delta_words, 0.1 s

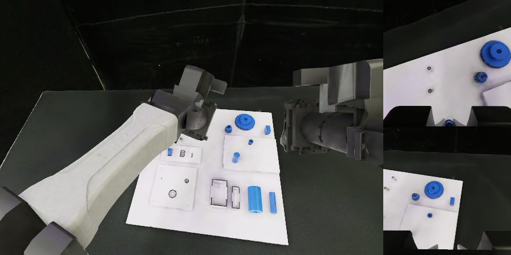R 208 392 224, -4 75 66, 100 1 5, 29. L 4 482 307, 27 81 53, 89 0 -45, 10. Camera 533, -3 82 56, 100 4 0

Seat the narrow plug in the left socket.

R right 4 down 32 away 37 cw 4 open 1 L left 27 up 27 near 1 ccw 2 close 10
